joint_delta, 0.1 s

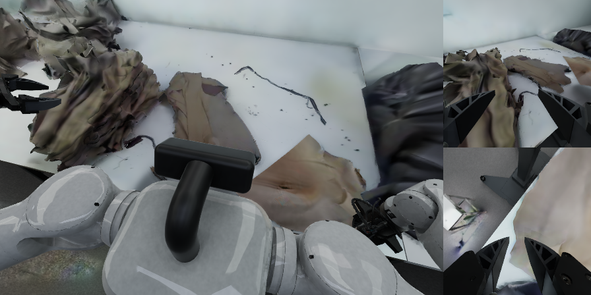R joints -19 27 1 -125 -10 -27 71, 194 -436 37, -2 3 -100, 80 60 1, 29. L joints 3 39 -21 -94 -59 30 -76, 263 519 328, 73 -39 -56, -48 -88 -1, 90. Camera -65 -53 718, 56 14 -82, 24 -97 0

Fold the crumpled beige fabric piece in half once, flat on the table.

R499500494497492510495499
